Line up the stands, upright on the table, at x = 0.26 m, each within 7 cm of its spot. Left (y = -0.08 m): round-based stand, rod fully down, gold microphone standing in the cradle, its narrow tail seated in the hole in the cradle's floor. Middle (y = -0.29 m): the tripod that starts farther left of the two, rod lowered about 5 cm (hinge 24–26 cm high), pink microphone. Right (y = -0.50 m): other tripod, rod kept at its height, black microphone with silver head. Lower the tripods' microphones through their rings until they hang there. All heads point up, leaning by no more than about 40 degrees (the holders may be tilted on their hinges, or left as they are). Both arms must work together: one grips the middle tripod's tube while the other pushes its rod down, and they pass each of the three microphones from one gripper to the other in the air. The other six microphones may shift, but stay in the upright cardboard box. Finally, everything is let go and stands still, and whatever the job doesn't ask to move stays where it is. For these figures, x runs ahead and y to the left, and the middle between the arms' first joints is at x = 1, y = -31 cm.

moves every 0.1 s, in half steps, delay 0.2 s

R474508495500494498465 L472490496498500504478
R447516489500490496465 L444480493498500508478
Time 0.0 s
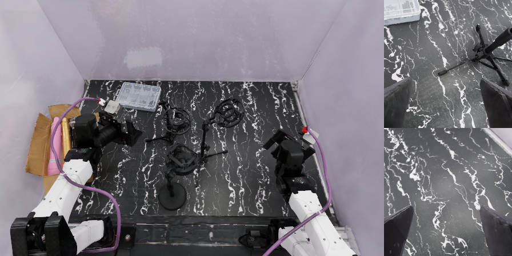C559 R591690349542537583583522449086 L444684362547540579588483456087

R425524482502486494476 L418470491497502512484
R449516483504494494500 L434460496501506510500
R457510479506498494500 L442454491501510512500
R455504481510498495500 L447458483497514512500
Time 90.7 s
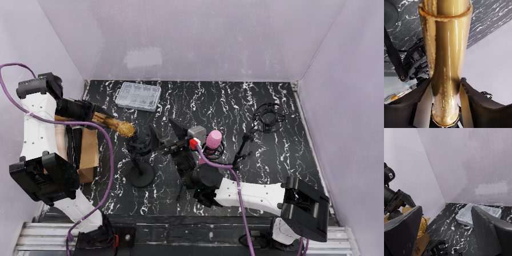C559 R480637339461459582579531553064 L432666357555579525532452582033

L630388509485480441490
L618394499485482443490
L603398492491482447490
L583406487495486452490
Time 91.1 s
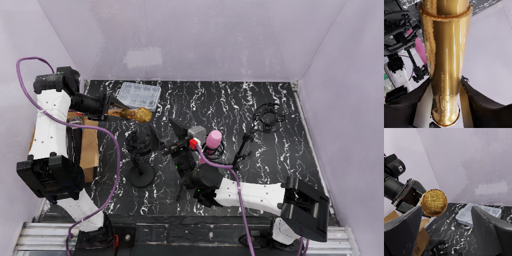C559 R480637339461459582579531553064 L449657359568570521516458589033

L559422491498488462490
L548432495502492466490
L542442494502494468490
L541446490504496470490
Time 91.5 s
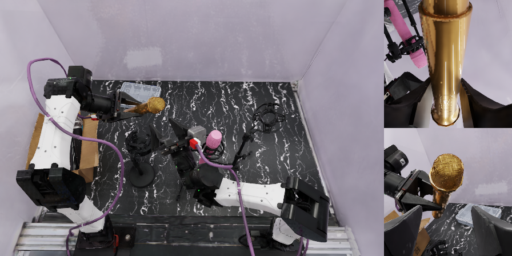C559 R480637339461459582579531553064 L461649357577560522502463593033

L537442488506498472490
L533440490509500475490
L527444492509500477490
L525450489509502478490
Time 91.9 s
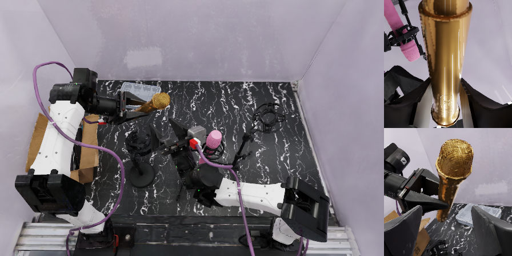C559 R480637339461459582579531553064 L465648356580556523496467594033

L525452489509502478490
L525450487511502479490
L521452487511502481490
L515452489513504483490
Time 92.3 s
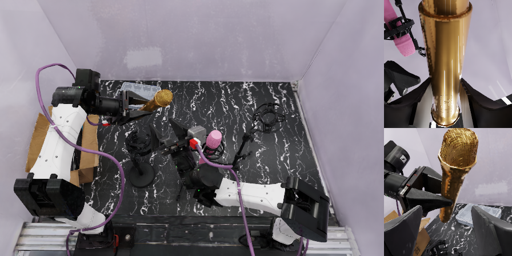C559 R480637339461459582579531553064 L469646356582551524492470595033

L511454491513504487490
L509460490513506487490
L507462490513506489490
L507462490513506489490
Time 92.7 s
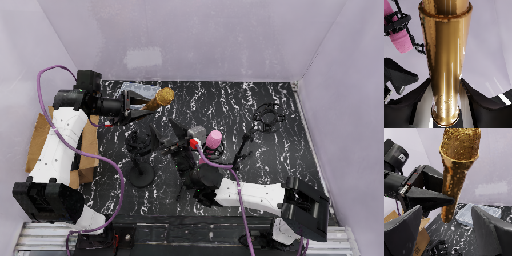C559 R480637339461459582579531553064 L470645356583549525490470595033

L507466490513506491490
L505474490508504492490
L502484494506504496490
L500494498
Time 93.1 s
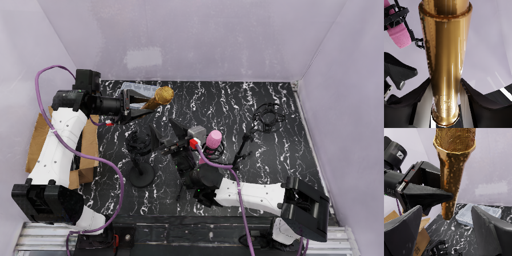C559 R480637339461459582579531553064 L471641355586545525490467594033

hold
L500504504
L498504504
L498504504
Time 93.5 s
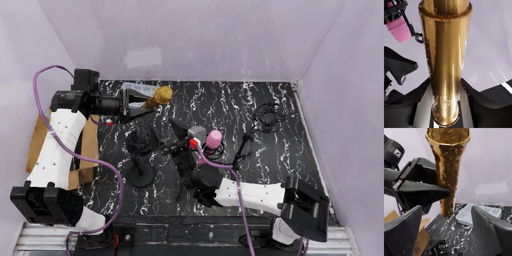C559 R480637339461459582579531553064 L471639354587543525491465593033

L500504504
L498504504
L498506504
L500508504
L500508502
L500504502
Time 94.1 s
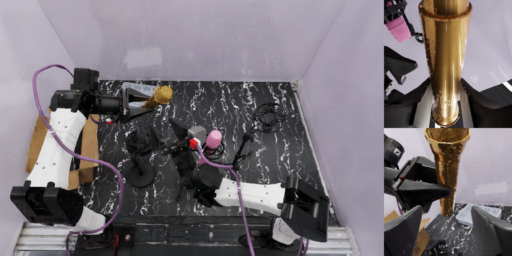C559 R480637339461459582579531553064 L471639354587543525491464593033

hold
hold
hold
hold
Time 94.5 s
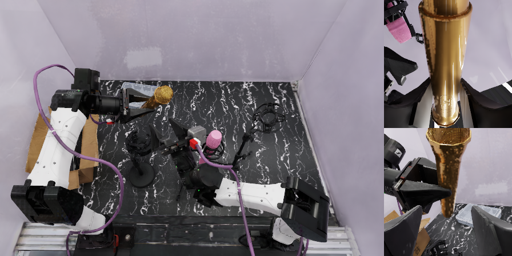C559 R480637339461459582579531553064 L471640354587543524491465593033

hold
R489488525498498500500
R479480545
R473478553496496498500
R469496558494496494500
R459526554491496485500
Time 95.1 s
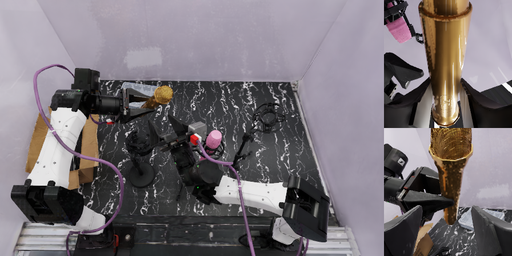C559 R480631341463456582577534553064 L471640355587543524491465593033

R455540549491494481500
R460542542491496481500
R466538536493496486500
R470534532495496488500
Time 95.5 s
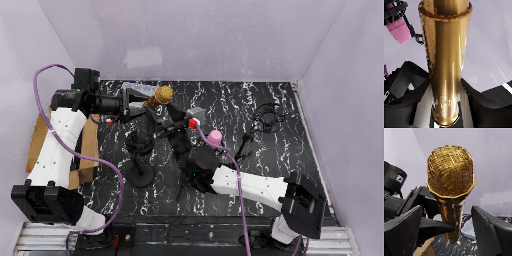C559 R478626347464456582577536553064 L471640355587544525491465593033

R472532532495496488500
R474532533495498488500
R474530533495498488500
R474532531495498490500
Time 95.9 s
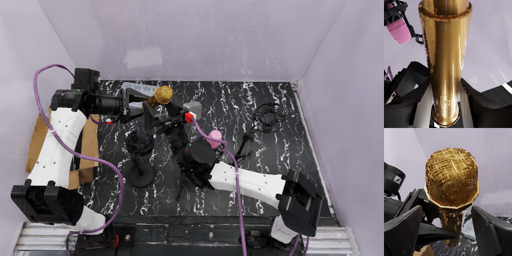C559 R475626351462457582577535554064 L471640355586544525491465593033

R477536525495498488500
R481540521495500488500
R483540519495500488500
R483538517497500490500
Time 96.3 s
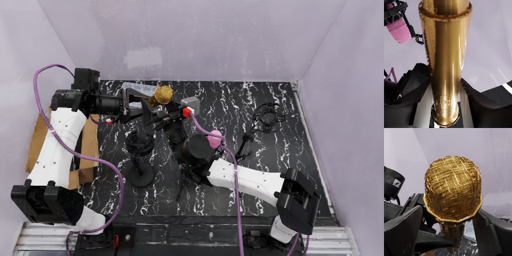C559 R474625353461458582577535554064 L471640355586544525491465593033

R483536517497500490500
R485534515496500492500
R493520510498500494500
R500504504
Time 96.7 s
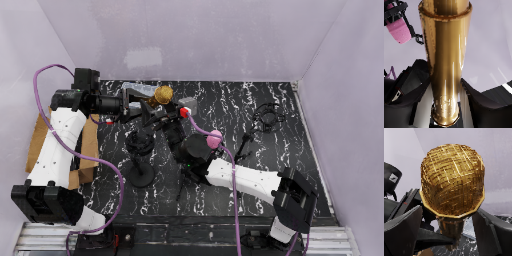C559 R473628354460460583578533554064 L471640355586544525491465593033

R502494500
R502494498
R502494498
R502494498
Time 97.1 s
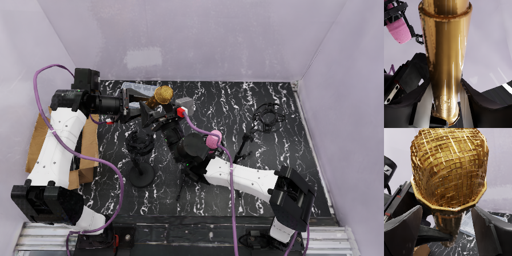C559 R472631355459462583578532554064 L471640355586544525491465593033

R502494498
R502494498
R502494498
R502494498
R502494498
R504496498500500502484
R504496500500500502484
R504496500500500502460
R504496500500500502460
R504496500500500502460
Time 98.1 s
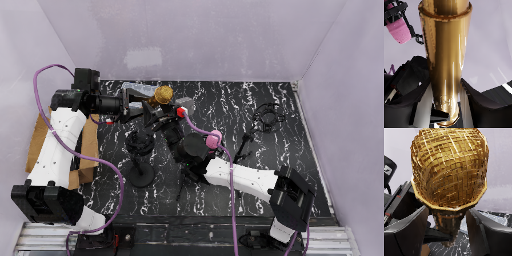C559 R472631355459462583578532554044 L471640355586544525491465593033

R500496496500498500466
R500496496500498500466
R500496496500498500466
R500496496 L500502498500500500516
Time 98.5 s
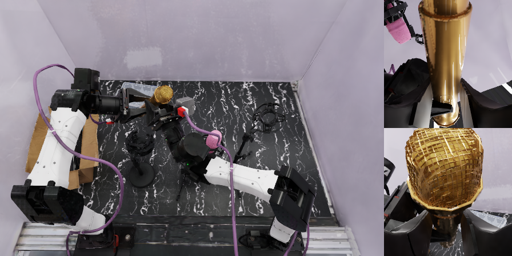C559 R472631355460462583579532553034 L471640355586544525491465593033

R500496496 L500502500500500500516
R500496496 L500502500500500500515
R502496498
R504496498
R504496498
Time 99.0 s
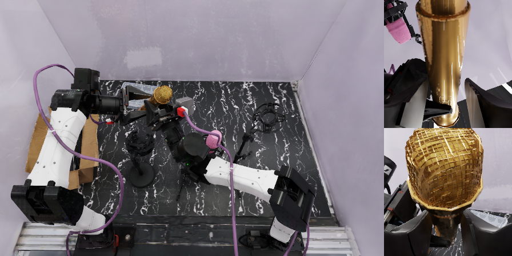C559 R472631355459462583578532554034 L471640355586544525491465593048

R504496500
L472490492500498500508
L447480485500498500508
R502504502 L445476481500500500506
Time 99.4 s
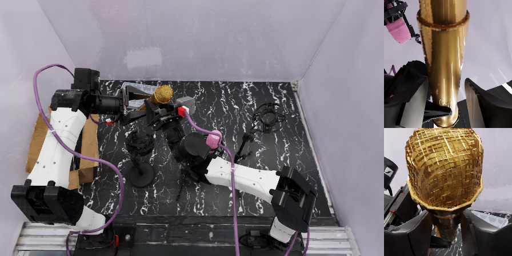C559 R472630355459461583578532554034 L471640355586544525491465593049

R502504502 L429488476502500504500
L430508468500502508500
R500504502 L436516468497502510500
R490504499496498492490 L434530470501500514487
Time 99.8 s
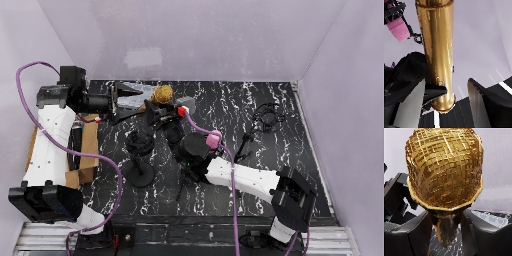C559 R472630355459462583578532554034 L462637354584546529489463592055

R478502499491494483490 L436542470505500520487
R468500498487492477490 L428556472507498524490
R470490494491490481490 L441552477503498522500
R468490492489488479490 L441556473503498524500
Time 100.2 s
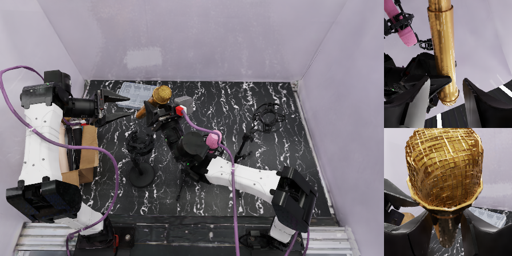C559 R471632355457466583579530553034 L452640352581550532489460591043

R465498490487486475490 L442554471506498528500
R457500489484486471490 L428562470506496532500
R465500488487488477490 L444546471506498526500
R459510490486486473490 L444544467510502531500
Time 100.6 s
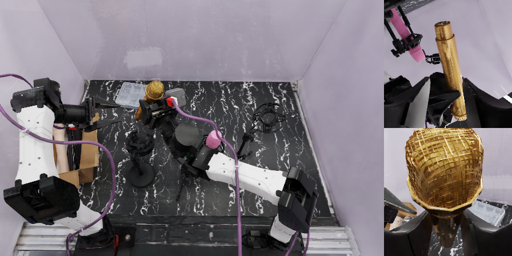C559 R467630355450475583580525555034 L442648351574557535491457590043

R452524491482486467490 L440548462512504533500
R448524491482484467490 L436550462512504535500
R438536492478482461490 L441546453516508541500
R428562492473480452490 L453540447519516545500
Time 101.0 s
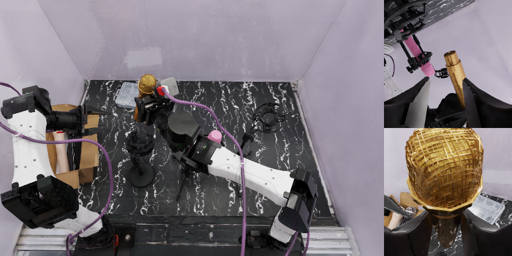C559 R464625355444484582579520558034 L433655349566564539495452587043

R422590492471480446490 L474526438521524545500
R427608488471480446490 L487516439520526543500
R439616482473482450490 L499512446516526537500
R457596485480486463490 L505512446512526533500
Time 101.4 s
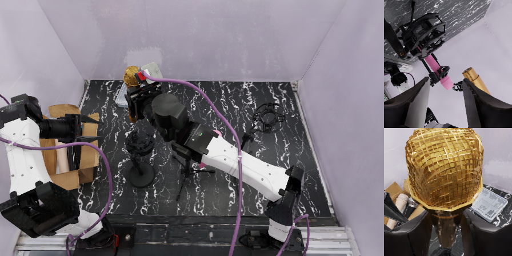C559 R457624355437499578577514562034 L427660343556572542510444583043

R473570486487492475490 L511514449510526531500
R483544489493496486490 L513514453508524529500
R482524493498498494490 L512512461503518522500
R480514495 L510512465505520522500
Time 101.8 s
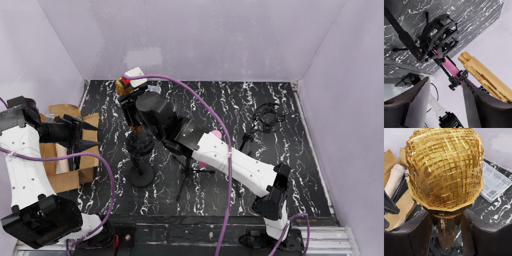C559 R453635354434518573575507566034 L427660337549576543527440575043

R478510497 L508514468505520522500
R480510497 L510516467508524527500
R486510501 L508512472507518522500
R494506504 L505510476510524527500
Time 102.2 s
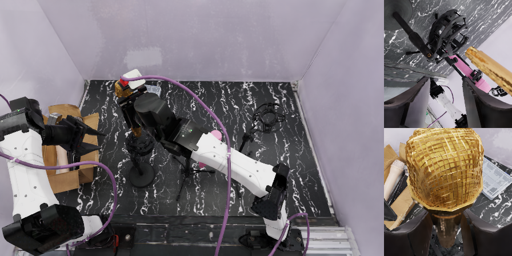C559 R452637353434520572574507566034 L429660334545578543539440570043

R500498504 L501512482514528531500
R502492502 L501512488518536537500
R502492502 L500508492522538539500
R502492502 L496506494518528531500
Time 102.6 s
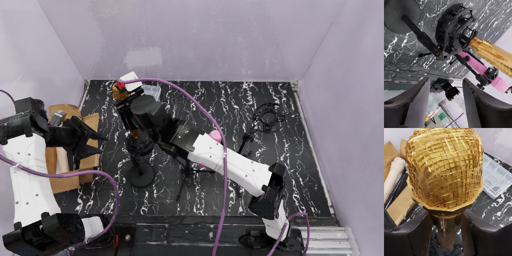C559 R450639352434521572574506567034 L431661331542581542552441561043

R502492502 L492506496513518523500
R502494502 L488504497507508514500
R502496502 L490504497503506510500
R504498502 L492504496504504508500
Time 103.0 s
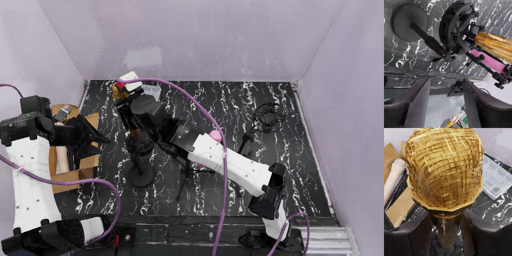C559 R450638352433520572574506567034 L431661331538582543566443550043

R504498502 L494504496504504508500
L494502498502502506500
L496502498
hold
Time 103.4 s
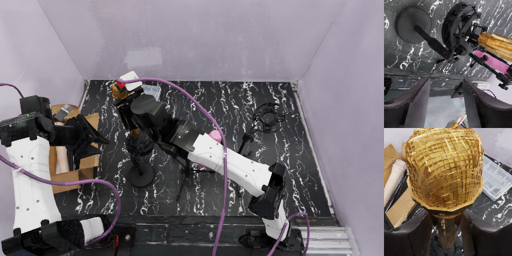C559 R450638352433520572574507567034 L431662331536582543568445548043

hold
hold
hold
R498530504492500496490
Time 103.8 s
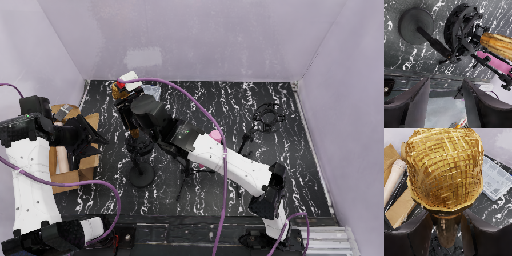C559 R450638352433520572574506567034 L430662331535583543570446547043

R492560508484500491490
R492558508484500491490
R485588511477498487490
R483604513473498484490
R487590513475498487490
R493576510480500491490
R500558504486500495490
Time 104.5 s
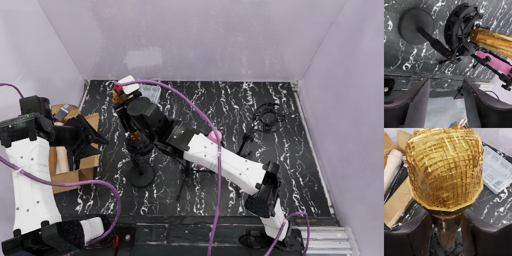C559 R449645353434526571574506567034 L430662331535583543570446547043

R500542502490500499490
R500542502490500499490
R498526506492500502490
R493514512494500506490
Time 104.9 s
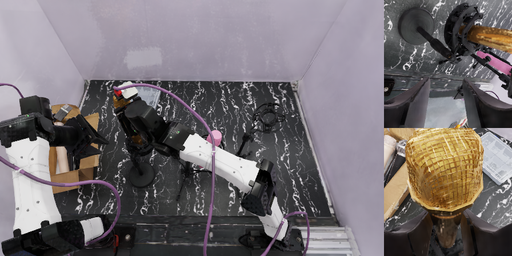C559 R448655354436533569575506566034 L430662331535583543570446547043

R489512513494500506490
R487514517494500504490
R491516514494500504490
R498516508494500504490
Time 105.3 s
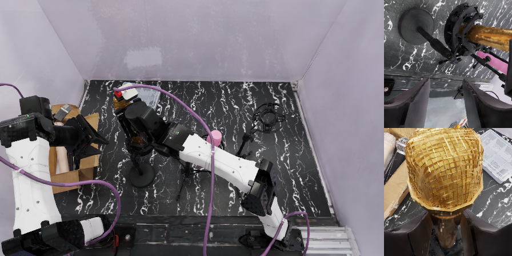C559 R447655354436533569574506566034 L430662331535583543570446547043

R504514500494500502490
R508516496494500502490
R504514500494500502490
R502512504494500502490
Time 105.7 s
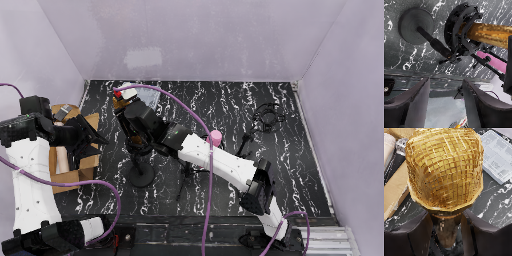C559 R447656355436533569574506566034 L430662331535583543570446547043

R498514506494500502490
R495514510494500502490
R500512504494500502490
R504512500496500504490
R504512498
R504514498
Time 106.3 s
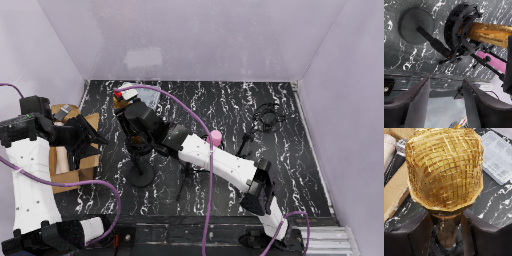C559 R447656355435533569574507566034 L430662331535583543570446547043

R506510498
R506512498
R506514498494500500490
R506512498494500500490
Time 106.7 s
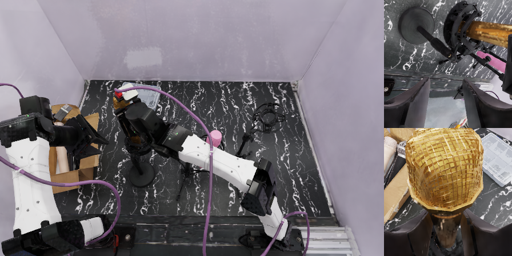C559 R446656355435531569574507567034 L430662331535583543570446547043

R506512498
R506512498
R506512498
R504512498
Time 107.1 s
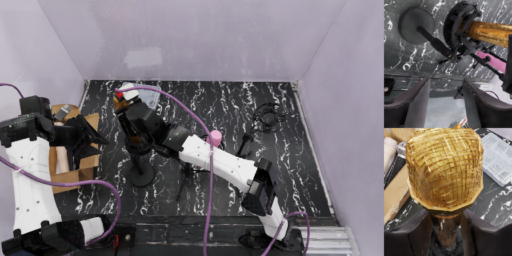C559 R447656355435531569575508566034 L430662331535583543570446547043

R502512496
R502512496
R502510496
R502510496
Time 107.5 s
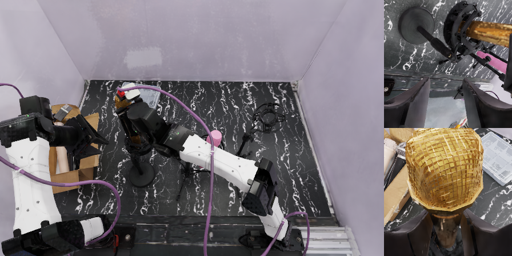C559 R447656355435531570575510566034 L430662331535583543570446547043

R502510496
R502510496
R502510496
R502508498
R500506498
hold
R494490502
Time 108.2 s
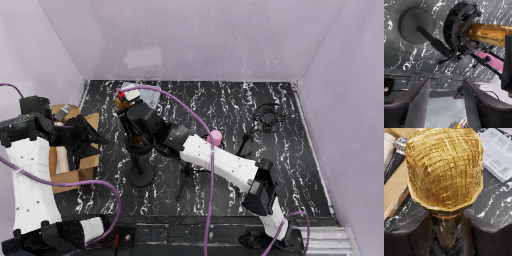C559 R448658354435534568575509566034 L430662331535583543570446547043

R492484504504500506490
R492484504504500506490
R492484504504500506490
R496492502502500504490 L475510513506504508500
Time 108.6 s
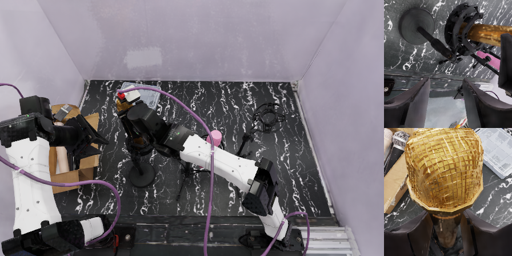C559 R448659354436536568575508566034 L430662331535583543570446547043

R498500500500500502490 L450520527513506517500
R502508498498500500490 L427528542519508525500
R502508498 L434524540519506523500
R502508498 L425522546522508529500
L417524549524510533500
L401530554526510538500
